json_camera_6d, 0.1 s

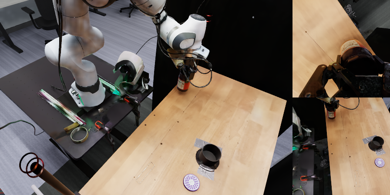R 217 -113 983, 0 66 75, -25 -73 64, 72. Camera 762, 0 -68 -74
{"arm": {"position": [0.217, -0.113, 0.983], "rotation": [-0.968, 0.186, -0.169, -0.252, -0.730, 0.636], "gripper": 0.072}}

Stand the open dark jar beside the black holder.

{"arm": {"position": [0.210, -0.116, 0.972], "rotation": [-0.966, 0.181, -0.186, -0.259, -0.718, 0.646], "gripper": 0.031}}
